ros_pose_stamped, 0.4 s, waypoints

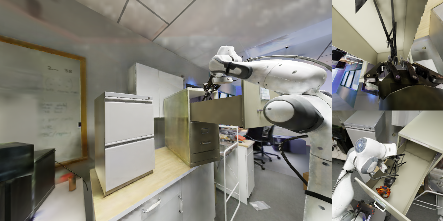R 527 -271 679, 61 -36 -71, 51 86 0, 32. Camera 49 521 540, 81 -59 2, -59 -81 -3
pose: {position: {x: 0.5275, y: -0.2714, z: 0.6785}, orientation: {x: 0.245, y: 0.890, z: -0.100, w: 0.370}}
gripper: {position: 0.0323}

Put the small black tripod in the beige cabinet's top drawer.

pose: {position: {x: 0.5292, y: -0.2676, z: 0.6747}, orientation: {x: 0.239, y: 0.891, z: -0.100, w: 0.373}}
gripper: {position: 0.0002}
